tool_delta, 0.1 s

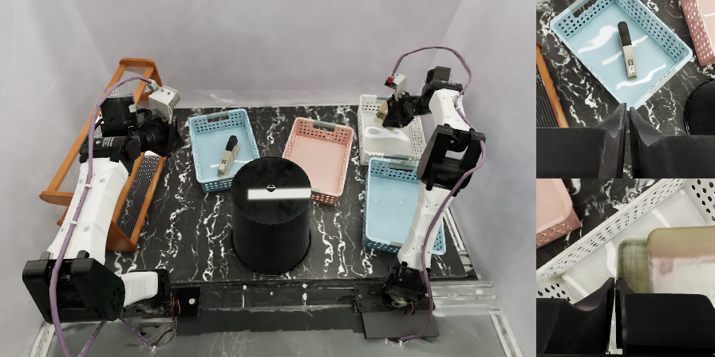R 386 737 740, -53 68 51, 68 -1 73, 2. L -231 590 532, 42 51 75, 88 -1 -48, 0. Camera 864, -1 82 57, 100 1 0

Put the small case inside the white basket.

R495496502502499502498 L500500500500500500500
